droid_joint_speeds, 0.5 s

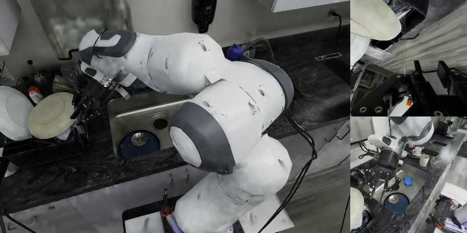R joints 13 -9 12 -130 58 114 -135, 387 370 270, -23 72 -65, -82 -50 -27, 29. Camera -179 170 868, 62 -17 -76, -26 -97 0

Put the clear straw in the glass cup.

[0.13, 0.17, 0.14, 0.14, -0.01, 0.18, 0.07, 0.67]
